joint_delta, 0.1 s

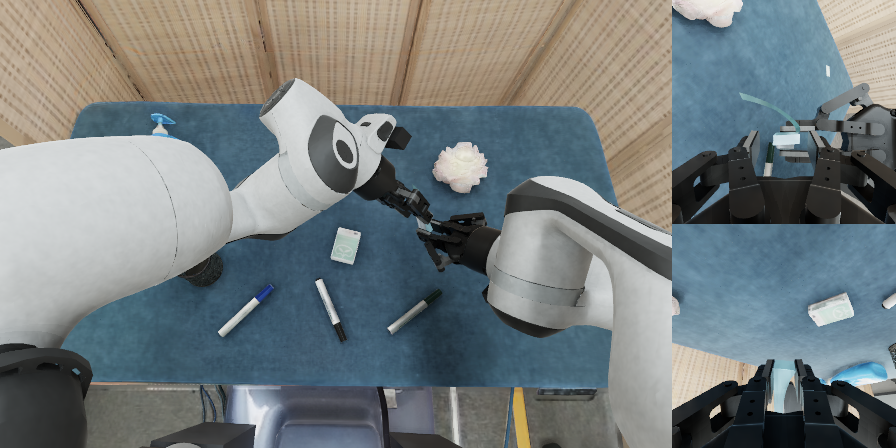R joints 8 -9 -9 -155 94 148 3, 462 -190 176, 50 55 -67, -73 68 0, 18. L joints 1 20 -32 -117 -51 135 -1, 487 -157 199, -17 -69 -70, -50 -55 67, 44. Camera 201 -21 832, 37 1 -93, 5 -100 1

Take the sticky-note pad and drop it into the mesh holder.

R500500500500500500500482 L500493501494502498497501
